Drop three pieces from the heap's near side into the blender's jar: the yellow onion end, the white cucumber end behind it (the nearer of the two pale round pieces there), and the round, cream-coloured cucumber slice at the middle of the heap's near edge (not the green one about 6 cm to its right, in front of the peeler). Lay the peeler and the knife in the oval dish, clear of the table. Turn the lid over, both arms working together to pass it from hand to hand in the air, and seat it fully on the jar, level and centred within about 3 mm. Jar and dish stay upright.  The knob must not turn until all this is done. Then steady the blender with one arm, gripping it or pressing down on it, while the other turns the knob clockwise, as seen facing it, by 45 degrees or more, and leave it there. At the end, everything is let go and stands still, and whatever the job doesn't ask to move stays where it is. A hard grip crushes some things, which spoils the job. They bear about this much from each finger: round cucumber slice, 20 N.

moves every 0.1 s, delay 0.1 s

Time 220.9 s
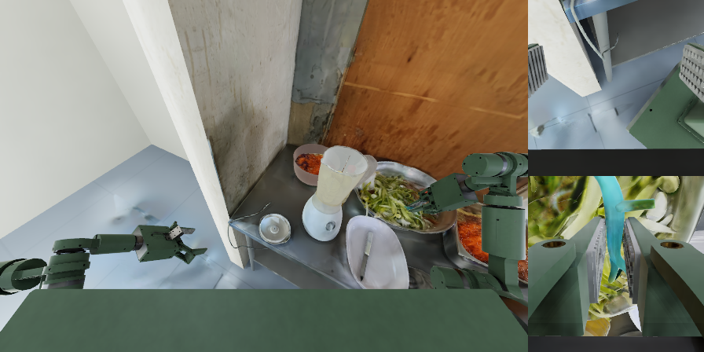C548 R648660345501597524494524403012e635625271 L442665320544582537563501422085e333603265 E500548

R488502488498494499490e498503495
R498500498
hold
hold
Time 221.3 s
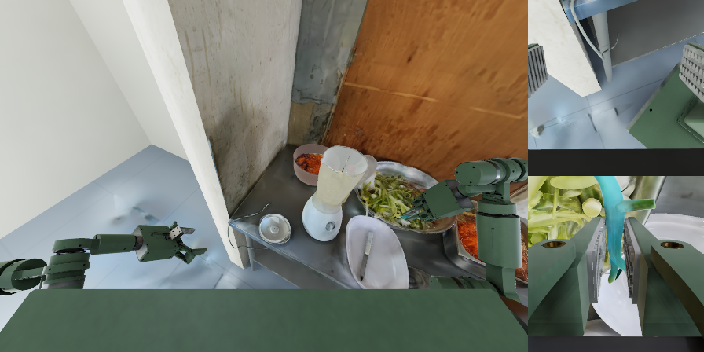C548 R644661342500597522499522403012e634628267 L442665320544582537563501422085e333603265 E500548

hold
R494505491498497497490e498503495
R476517468494488493490e494511481
R455528442489479490490e489518465
R445530426488474491490e486519457
R449524429490475495490e487516458
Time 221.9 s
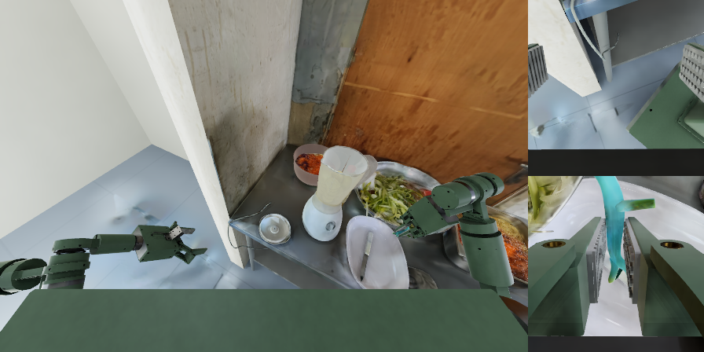C548 R627671320508599511529508404012e631633258 L442665320544582537563501422085e333603265 E500548

R465514449493483497490e491509472
R486505480497494499490e496503490
R497501496
hold
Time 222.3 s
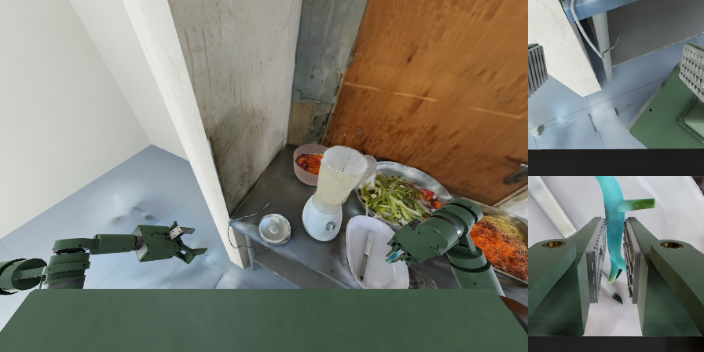C548 R618675307509599506542501409012e628636248 L442665320544582537563501422085e333603265 E500548

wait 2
R500505500
R500511500
R500514499
R500514499
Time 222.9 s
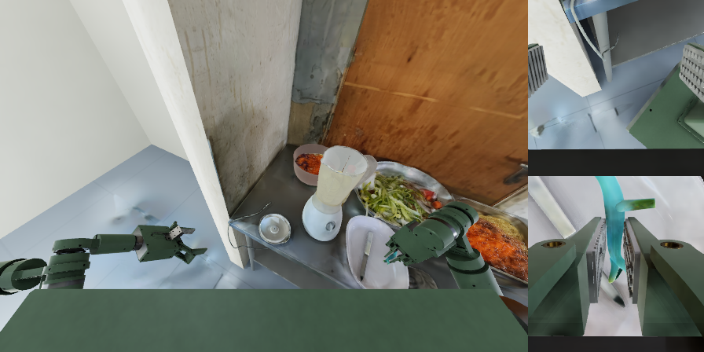C548 R618679308509599506542502409012e628636246 L442665320544582537563501422085e333603265 E500548

R501513499
R501513499
R500513499
R500509499
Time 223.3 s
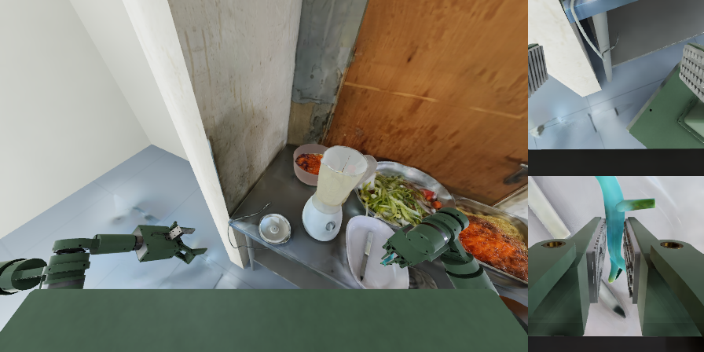C548 R618685308509599506542501409012e629637242 L442665320544582537563501422085e333603265 E500548

R500509499
R500512500
R500513499
R500513499
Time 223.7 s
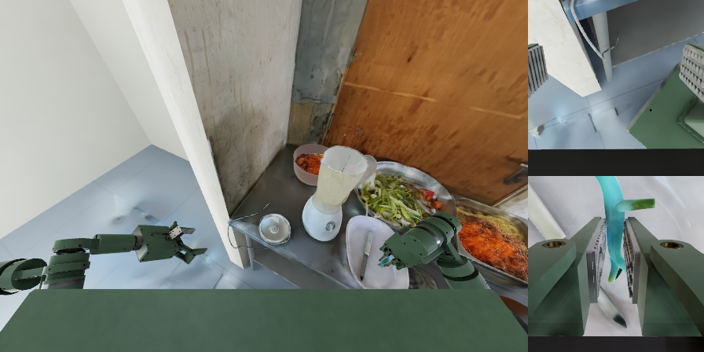C548 R618689308509599506542501409012e629637239 L442665320544582537563501422085e333603265 E500548

R501514499
R501514499
R500512499
R500511499
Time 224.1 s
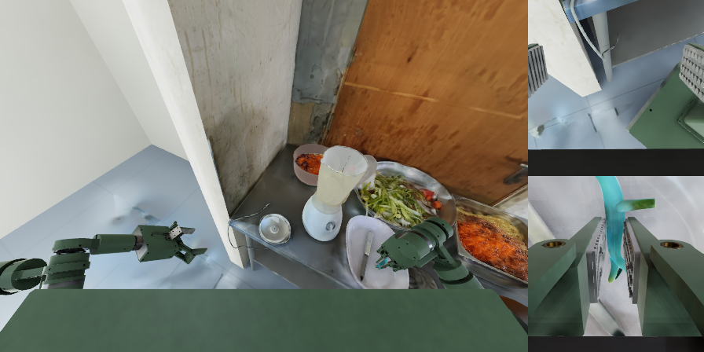C548 R618695307509599506542501409012e630637236 L442665320544582537563501422085e333603265 E500548

R500512499
R500507499500500500521
R500501499499500500521
R500500500500500500518
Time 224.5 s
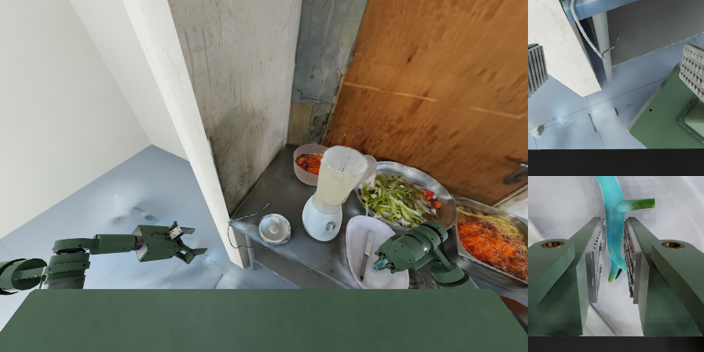C548 R618698307509599505542501409026e630637235 L442665320544582537563501422085e333603265 E500548

R500500501500500500506
hold
hold
hold
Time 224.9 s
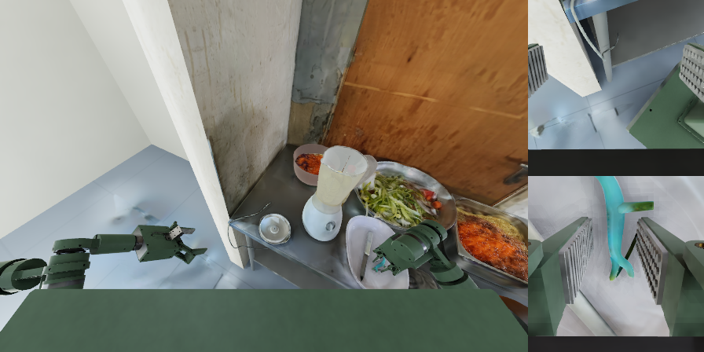C548 R618698307509599505542501409031e629637236 L442665320544582537563501422085e333603265 E500548

R500493500
R500487500
R500486501
R500486501
R500486501
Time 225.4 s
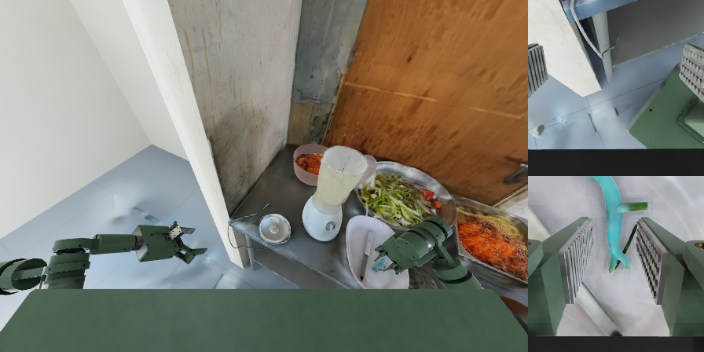C548 R618693307509599505542500409031e629637237 L442665320544582537563501422085e333603265 E500548

R500492501
R500491501
R500487500
R500486501
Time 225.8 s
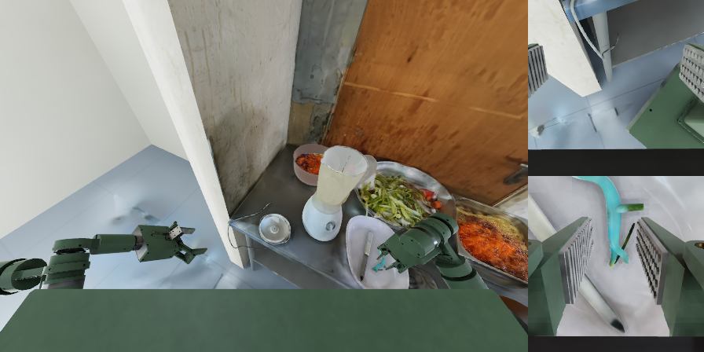C548 R619688307509599505542500409031e629637240 L442665320544582537563501422085e333603265 E500548

R500486501
R500485501
R499492501
R499498501
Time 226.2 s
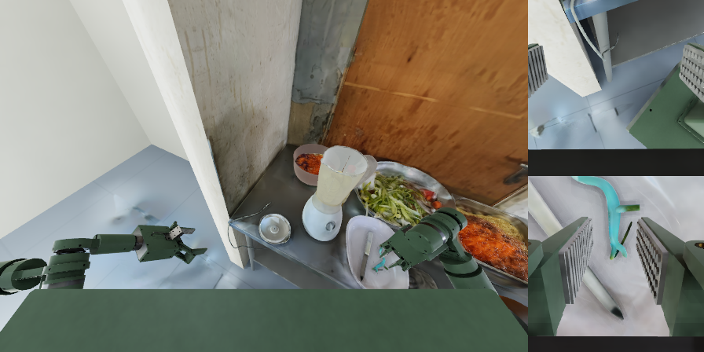C548 R618683307509599505542501409031e629637243 L442665320544582537563501422085e333603265 E500548

hold
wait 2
R503499505e502498504
R510496518500500499500e506495518
R520491534499501497500e511489535
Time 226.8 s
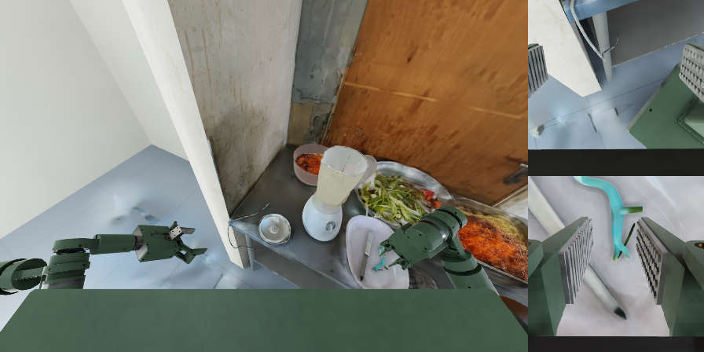C548 R620683311510599505542500409031e631635248 L443665320544582537563501422085e333603265 E500548

R527485545498502497500e514482547
R531477550499504499500e516476551
R532471549499505500500e516471549
R530469543500506501500e515470543
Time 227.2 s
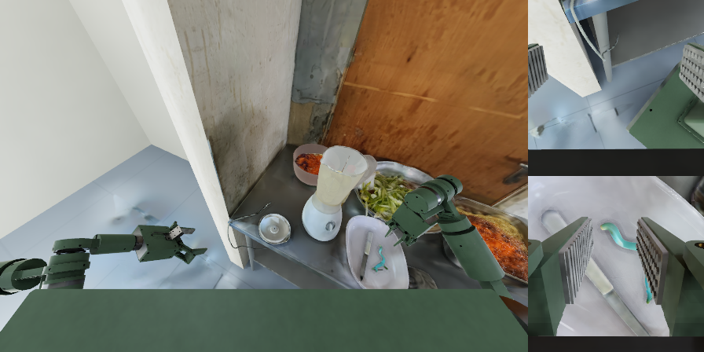C548 R633675330512599501537497407031e636627265 L443665320544582537563501422085e333603265 E500548

R523473533500505502500e512474532
R514482519500503501500e507483519
R505492507e503493507
R501498501
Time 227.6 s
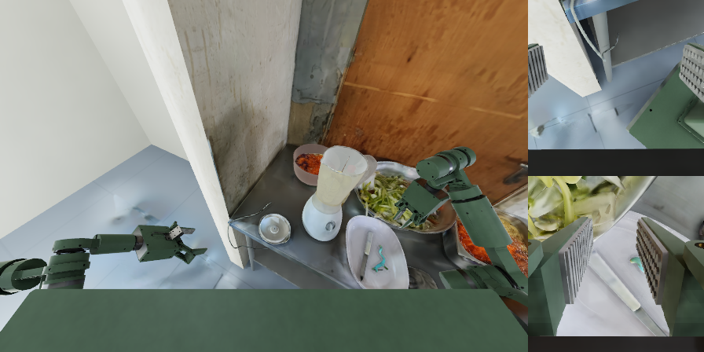C548 R639667339511599501532497405031e640619276 L442665320544582537563501422085e333603265 E500548

hold
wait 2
R504500507500504502500e504494504
R514500520500514506500e514481511
R522498529501523510500e521471514
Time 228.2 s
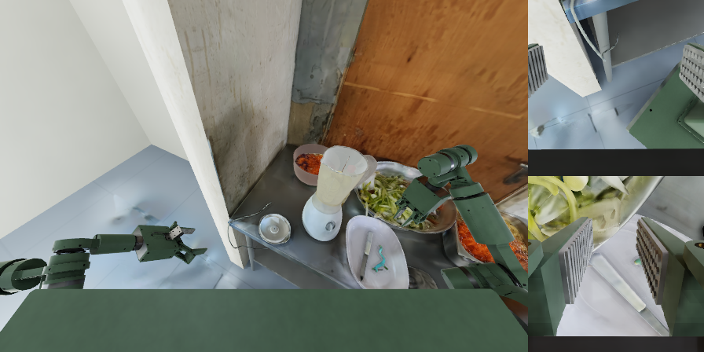C548 R642667343506600500523499403031e642616278 L442665320544582537563501422085e333603265 E500548

R520496523501519508500e517476511
R510496509501508503500e506490504
R502498502
hold
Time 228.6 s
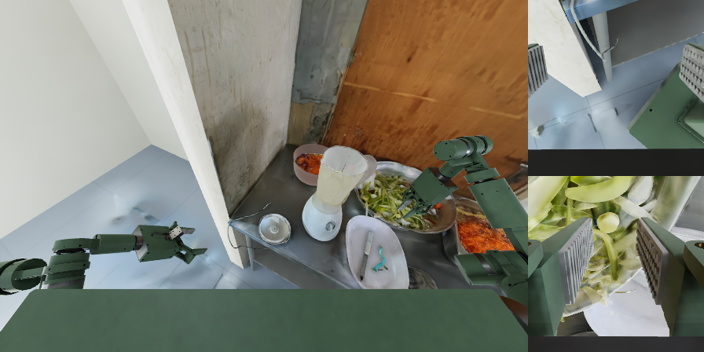C548 R647666349499600501506501400031e647610280 L442665320544582537563501422085e333603265 E500548

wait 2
R502505502
R503511503
R503513503
R502512503
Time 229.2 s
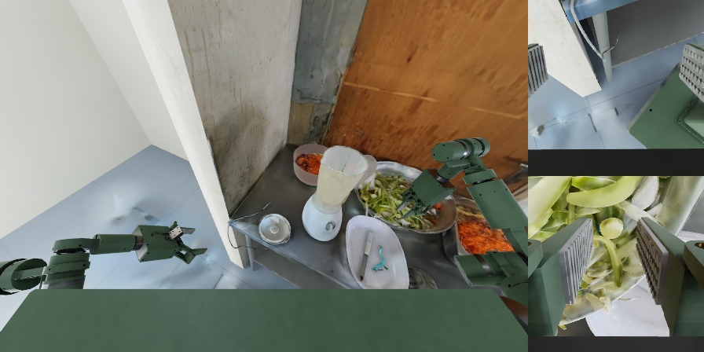C548 R648670350499600501506501400031e647610280 L442665320544582537563501422085e333603265 E500548

R501511501
R500511500
R500509500499499500495
R500506499499499500495
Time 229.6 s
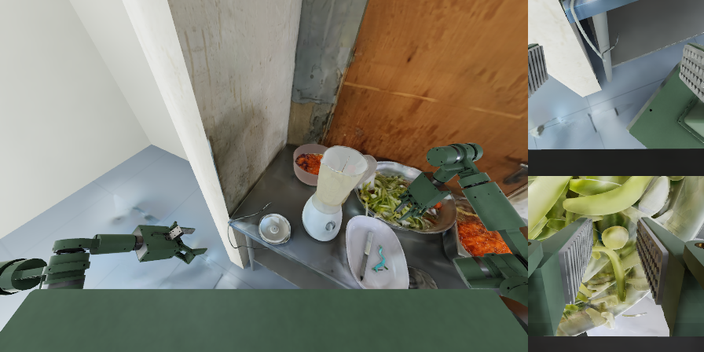C548 R648675351499600501506501400030e646611280 L442665320544582537563501422085e333603265 E500548

R500503500500500500495
R500501500500500500495
hold
hold
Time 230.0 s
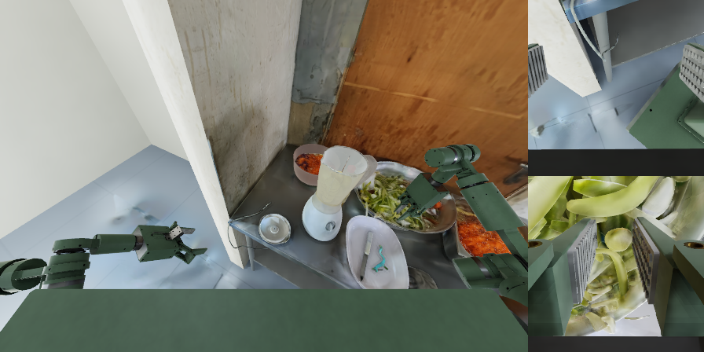C548 R648675351499600501506501400022e646611280 L442665320544582537563501422085e333603265 E500548

hold
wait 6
R500500499500500500495
R500500499500500500495
R500500499500500500495
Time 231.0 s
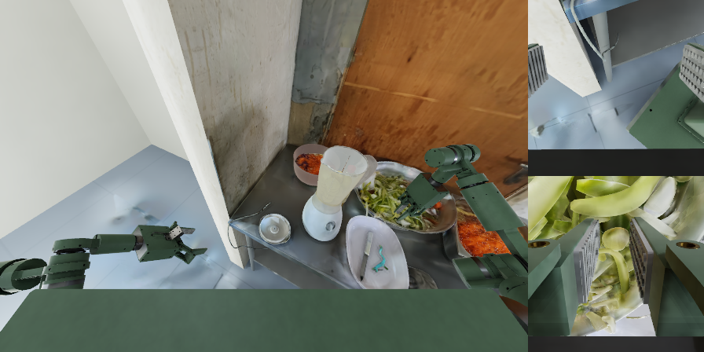C548 R648675351499600501507501400018e646611279 L442665320544582537563501422085e333603265 E500548

hold
R500500500500500500495
R500500500500500500495
R500500499500500500495
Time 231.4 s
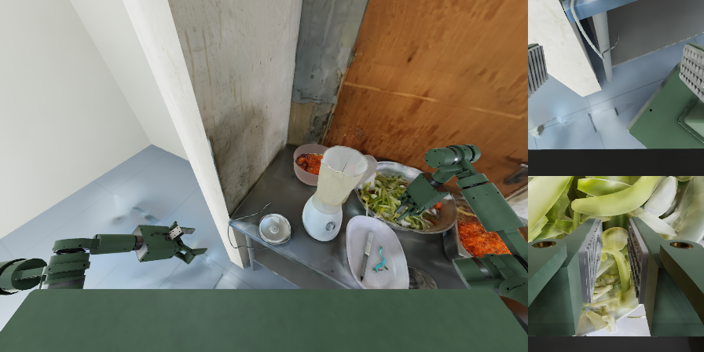C548 R648675351499600501507502400018e646611279 L442665320544582537563501422085e333603265 E500548

R500500499500500500508
R500495499
R500489499
R500486500
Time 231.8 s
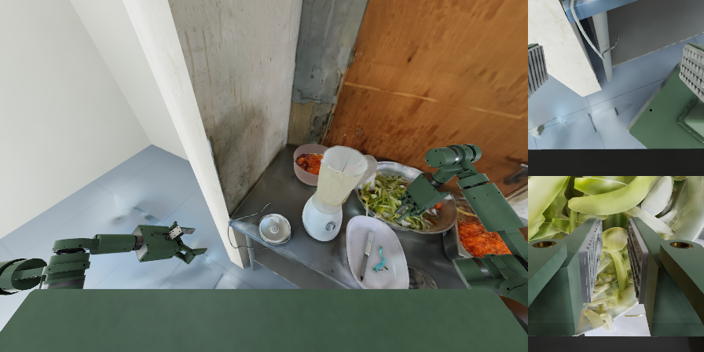C548 R648673351499600501507501400018e646611280 L442665320544582537563501422085e333603265 E500548

R500485501
R500490501
R500490501
R500487500
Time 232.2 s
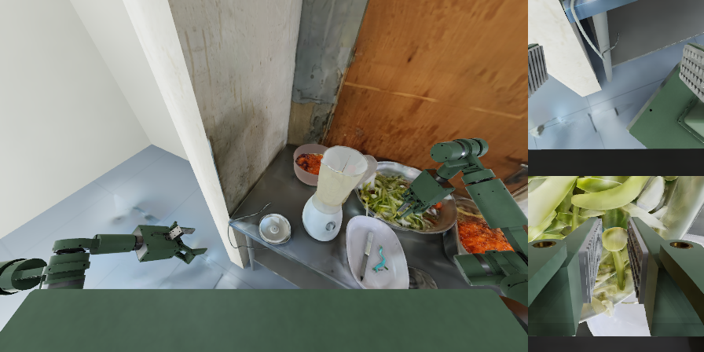C548 R648669351499600501507501400018e647609281 L442665320544582537563501422085e333603265 E500548

R500486501
R500486501
R500490501
R500496501
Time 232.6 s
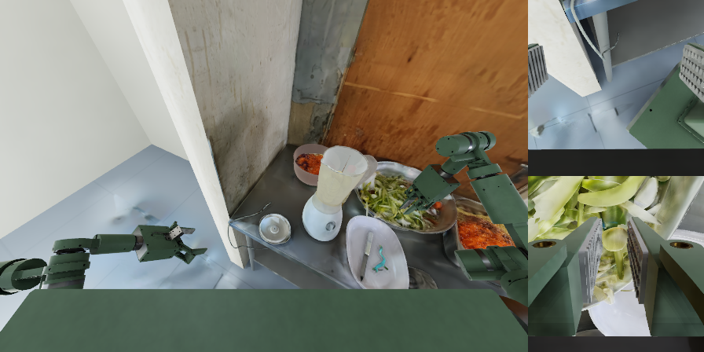C548 R648663351499600501507501400018e647608282 L442665320544582537563501422085e333603265 E500548

hold
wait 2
R499497503501499500500e501498500
R497490514506494500500e504497499
R494480528512486500500e508495497
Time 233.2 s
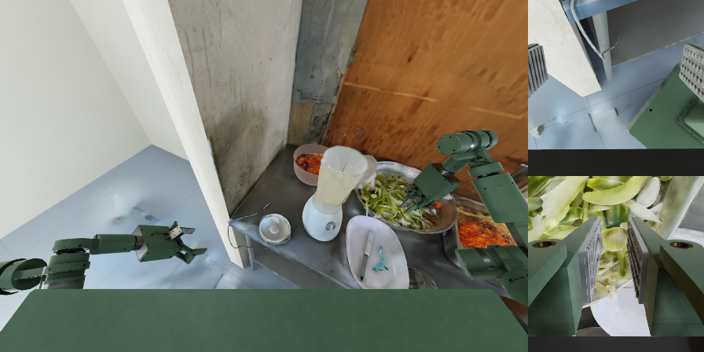C548 R647661354498600505511505401018e648606282 L442665320544582537563501422085e333603265 E500548

R490469539517480499500e511492496
R483458545522475498500e514490494
R474447546525470496500e517489491
R465438542527467494500e518486490
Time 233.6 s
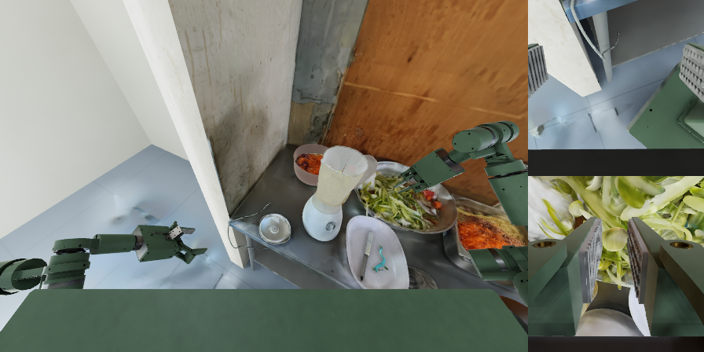C548 R639643373493593536547534419018e654603280 L442665320544582537563501422085e333603265 E500548

R455431534528464492500e519485489
R446430521528463489500e519485488
R436429509529462488500e519485486
R431435494527463488500e518485486
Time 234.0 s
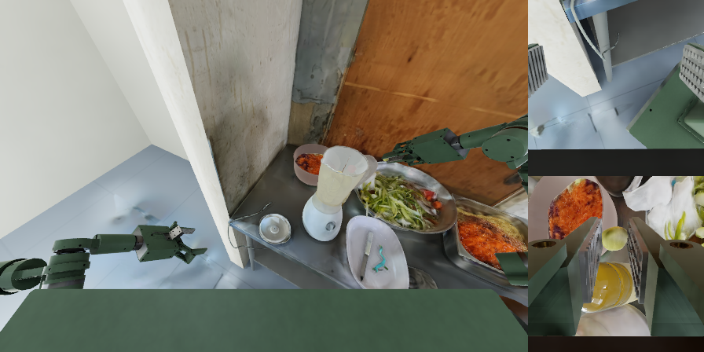C548 R614612383476572565585548478018e661596275 L442665320544582537563501422085e333603265 E500548

R429441481526465488500e517485486
R431450470524468488500e515486485
R436461463522471490500e513487486
R445470463518475492500e511490487
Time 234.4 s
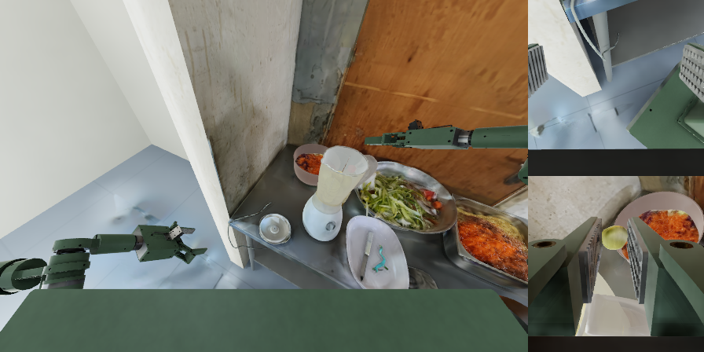C548 R583589371452552570588529539018e668591269 L442665320544582537563501422085e333603265 E500548

R457480465514481493500e508491492
R469486473511487495500e506494493
R483493484505492497500e503496496
R494497494502497499500e501498499
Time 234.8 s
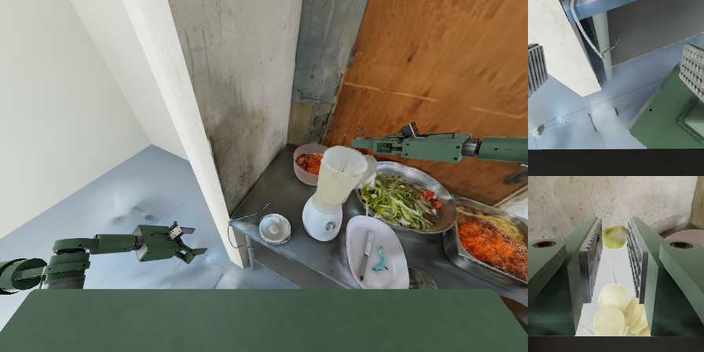C548 R568583359440546566578515561018e671588265 L442665320544582537563501422085e333603265 E500548

hold
hold
hold
hold
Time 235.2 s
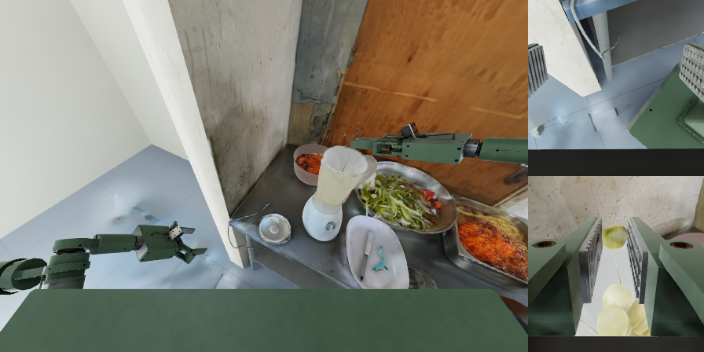C548 R568583359440545566578514561018e671588265 L442665320544582537563501422085e333603265 E500548

R500500500500500500518
R500500500500500500518
R500500500500500500514
hold
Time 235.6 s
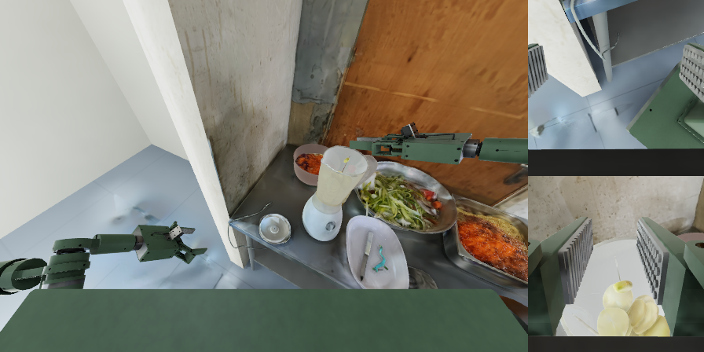C548 R568583359440545566578514561034e671588265 L442665320544582537563501422085e333603265 E500548

hold
hold
hold
hold
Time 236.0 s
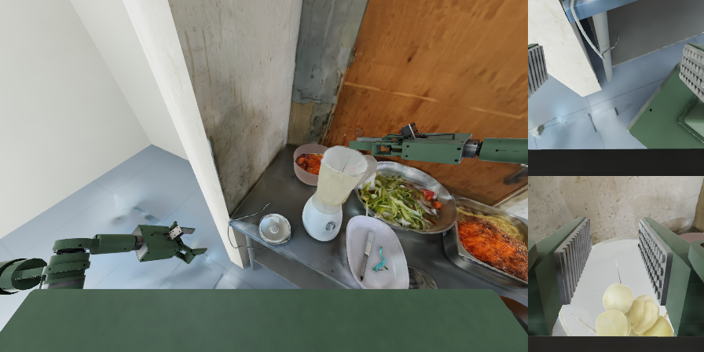C548 R568583359440545566578514561034e671588265 L442665320544582537563501422085e333603265 E500548

hold
hold
hold
hold
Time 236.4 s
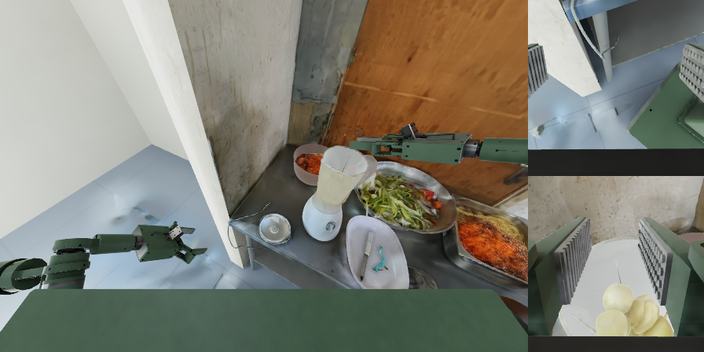C548 R568583359440545566578514561034e670588266 L442665320544582537563501422085e333603265 E500548

R502500502499501500500e499499502
R508501510497503501500e498501504
R515502522495507503500e495503508
R522505531493511505500e493504511
R528509537491514506500e491506513
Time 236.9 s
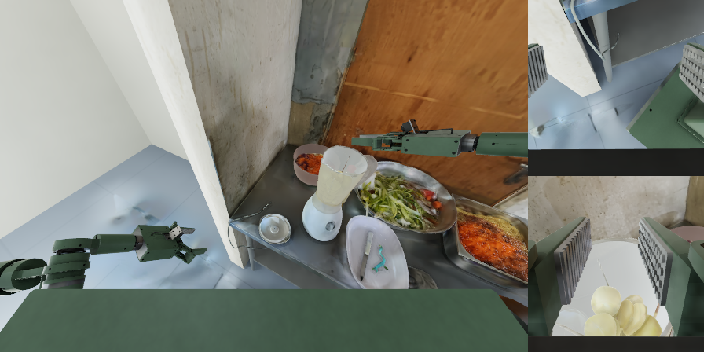C548 R575585368445548569583522551034e668589269 L442665320544582537563501422085e333603265 E500548

R534514542488516508500e488506516
R538520544486518509500e486507519
R541527544484520509500e483507521
R542534541482522510500e481507522
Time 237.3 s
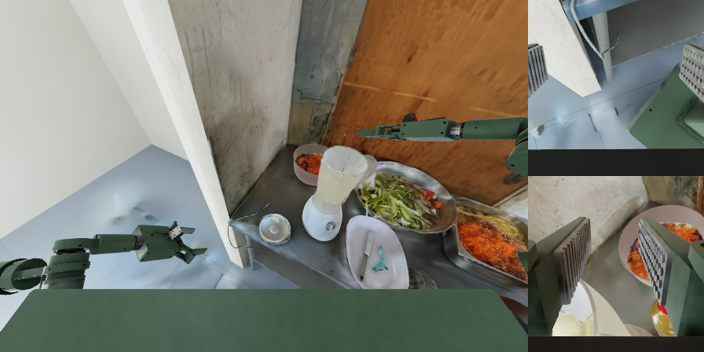C548 R592594387459557571589541519034e662592277 L442665320544582537563501422085e333603265 E500548

R542541536481523510500e479507523
R540548528479523510500e477506523
R536554519477524510500e475505523
R531558511477524509500e474505522
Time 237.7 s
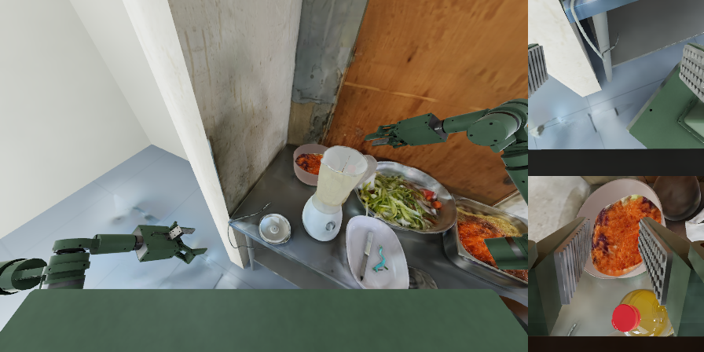C548 R611616399474574562580552472034e653595286 L442665320544582537563501422085e333603265 E500548

R525560501476524508500e473504521
R519559491476523506500e473502519
R514558483476521505500e473502518
R509554476477520504500e474502516
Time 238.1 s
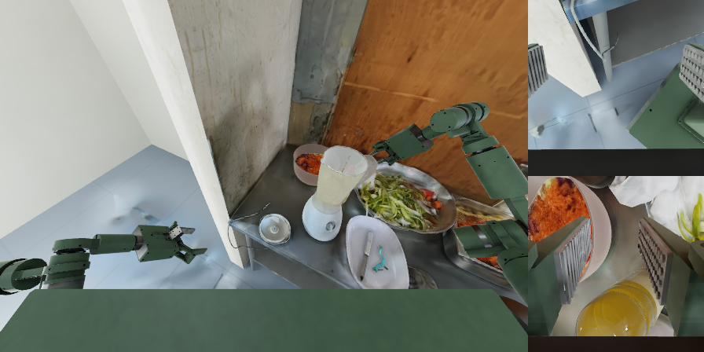C548 R621642396484591539557540429034e642596295 L442665320544582537563501422085e333603265 E500548

R505548472478519502500e475501514
R502542469480516500500e476500513
R499534469482514499500e479500510
R498527471484512499500e482498509
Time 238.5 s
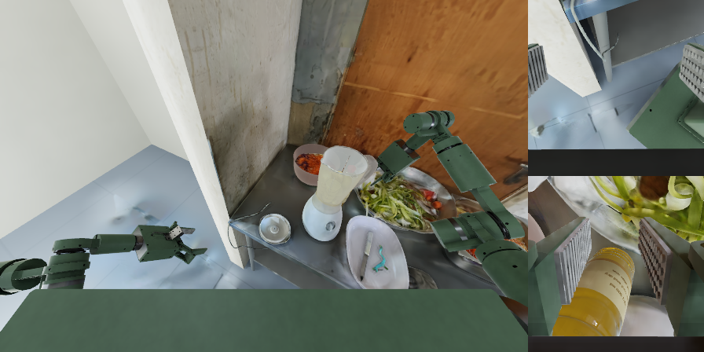C548 R623661383490599513535515408034e632597300 L442665320544582537563501422085e333603265 E500548

R498520475487509499500e485498507
R498513481491507499500e489499505
R498506489495504499500e494500502
R499502496e497499501
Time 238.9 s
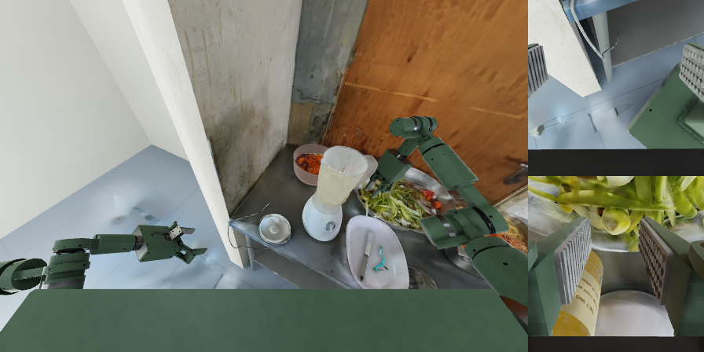C548 R622668375492600499525501403034e627597302 L442665320544582537563501422085e333603265 E500548

hold
hold
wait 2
R501505502
R503511503
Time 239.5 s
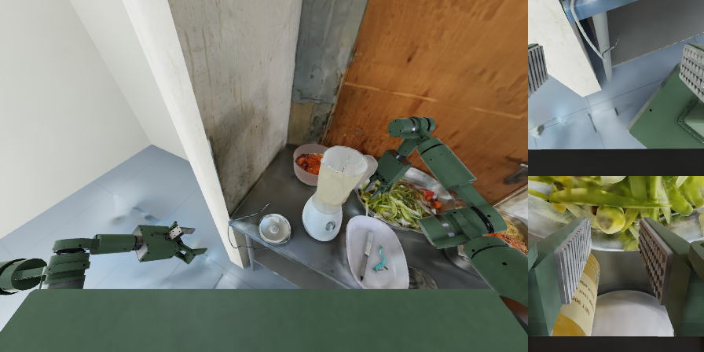C548 R622669375492600499525501403034e626597302 L442665320544582537563501422085e333603265 E500548

R503513502
R503512502
R502512501
R500512500
